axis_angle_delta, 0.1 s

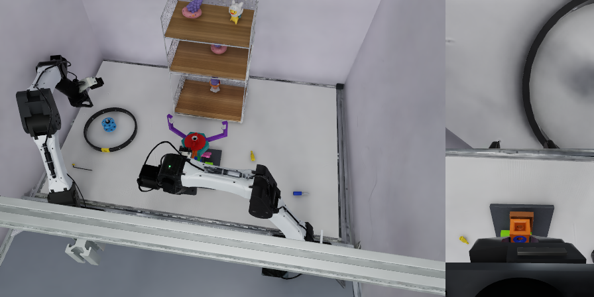R 107 7 181, 47 -2 -88, -2 100 -4, 22. L 450 490 90, 25 -27 -93, -80 -60 -4, 30. Camera -390 -180 1202, 53 7 -84, 15 -99 1

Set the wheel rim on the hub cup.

right position: 0.0 0.0 0.0; gripper: 0.0
left position: 0.1 -0.6 -0.8; rotation: -0.99 0.14 0.00 3.3; gripper: 3.0
